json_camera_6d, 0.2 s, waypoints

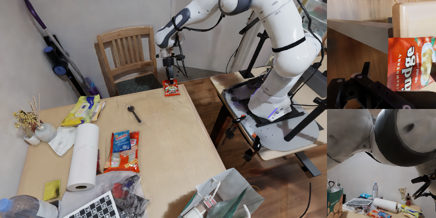R 49 -172 1153, 13 95 28, 11 27 -96, 88. Camera 788, 0 -64 -77
{"arm": {"position": [0.049, -0.172, 1.153], "rotation": [0.986, -0.152, 0.071, 0.110, 0.266, -0.958], "gripper": 0.088}}

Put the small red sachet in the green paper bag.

{"arm": {"position": [0.032, -0.170, 1.162], "rotation": [0.988, -0.127, 0.088, 0.093, 0.035, -0.995], "gripper": 0.073}}
